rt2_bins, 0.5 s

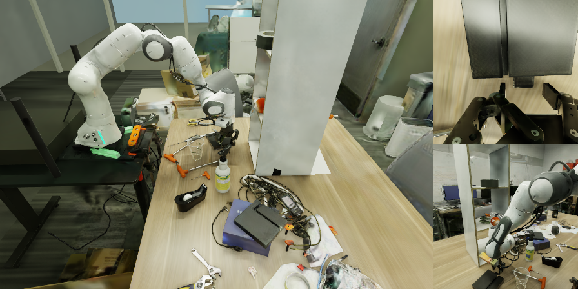R 623 126 35, -1 -2 -100, 96 29 -1, 56. Camera 579 -1000 872, -1 80 -59, 100 1 0

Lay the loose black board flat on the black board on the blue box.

0 126 133 117 128 128 128 76
